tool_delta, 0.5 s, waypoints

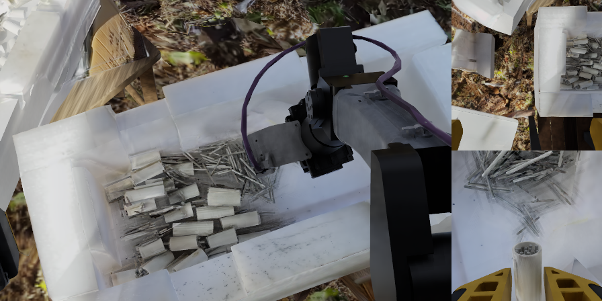R 114 811 380, -12 97 23, -33 -25 91, 20. L -246 509 139, -14 88 45, 94 -2 34, 93. Camera 887, 0 91 42, 100 0 0

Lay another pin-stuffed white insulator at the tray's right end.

R410522490476503512495 L500500500
